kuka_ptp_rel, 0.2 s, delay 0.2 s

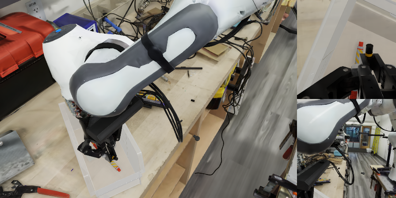R joints 29 42 2 -86 8 117 32, 550 369 69, -24 2 -97, 10 99 0, 13. Camera 260 617 652, 39 -58 -71, -83 -56 0

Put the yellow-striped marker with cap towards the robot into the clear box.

GRIP(28.4)
